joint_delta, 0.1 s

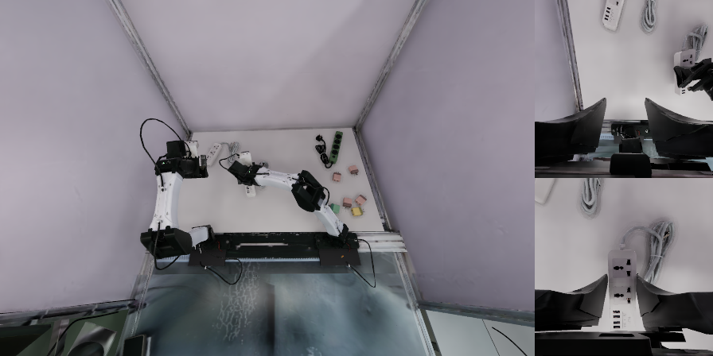R joints 60 129 106 -35 32 40, 327 129 88, 69 15 -70, 20 -98 -1, 49. L joints 8 68 72 -60 4 7, 265 338 230, 57 0 -82, 0 -100 0, 69. Camera -190 -9 958, 50 3 -86, 0 -100 -4

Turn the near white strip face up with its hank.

R508538514516517517481 L500500500500500500501
